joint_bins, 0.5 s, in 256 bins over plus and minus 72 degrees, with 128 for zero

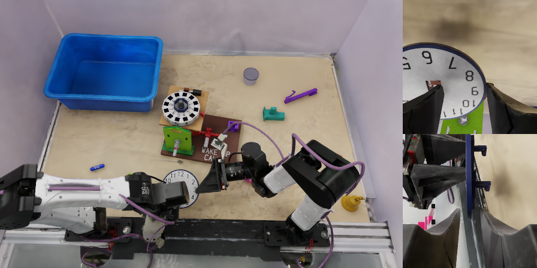R joints 40 96 16 60 -53 50, 122 -4 85, -8 97 -21, 41 -16 -90, 24. L joints -78 71 40 -48 -12 106, 112 93 76, 22 -14 -96, 7 99 -13, 52. Camera -158 -1 963, 47 0 -88, 2 -100 2

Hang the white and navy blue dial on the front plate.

129 129 128 129 129 129 68 128 128 128 128 128 128 110
